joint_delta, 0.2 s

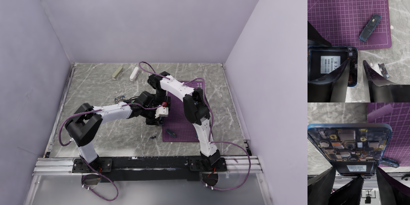R joints 35 129 108 -78 -7 43, 285 -49 62, -19 2 -98, -13 -99 0, 71. L joints -47 101 60 -12 38 35, 223 -48 78, -10 -78 -62, -99 11 3, 24. Camera -181 10 954, 52 -3 -85, -1 -100 3

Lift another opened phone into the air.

R500500500500500500459 L500483525471500500499
